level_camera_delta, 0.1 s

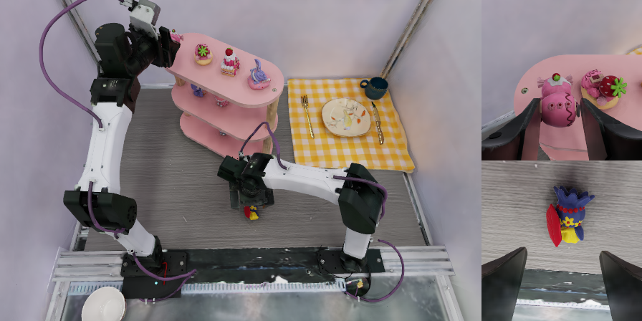R 22 873 338, -3 97 22, 100 0 10, 73. L -195 502 653, 43 6 90, 90 9 -43, 40. Camera 955, -1 87 50, 100 1 0

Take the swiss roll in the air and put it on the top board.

R500503502502497496501 L500519522493499496460
